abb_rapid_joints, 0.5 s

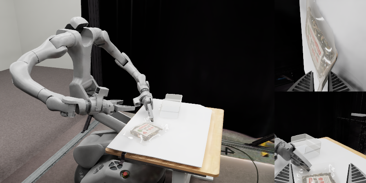R joints -131 -68 27 -96 59 12 59, 433 -279 213, 51 82 -24, 85 -53 -1, 99. L joints 67 50 52 -95 60 -21 4, 509 -43 35, 46 -82 -34, -5 36 -93, 26. Camera 896 -1407 737, -32 88 -34, 94 34 0
T_ROB_R: MoveAbsJ [-131.2,-67.8,27.1,-96.5,59.0,12.2,58.6], vmax, fine, tool0;
T_ROB_R: g_MoveTo 99.1;
T_ROB_L: MoveAbsJ [67.2,49.5,51.8,-94.8,60.1,-21.0,4.1], vmax, fine, tool0;
T_ROB_L: g_MoveTo 26.4;

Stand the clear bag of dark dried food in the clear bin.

T_ROB_R: g_MoveTo 99.7;
T_ROB_L: MoveAbsJ [66.8,49.5,51.8,-94.5,60.0,-21.2,4.1], vmax, fine, tool0;
T_ROB_L: g_MoveTo 0.0;
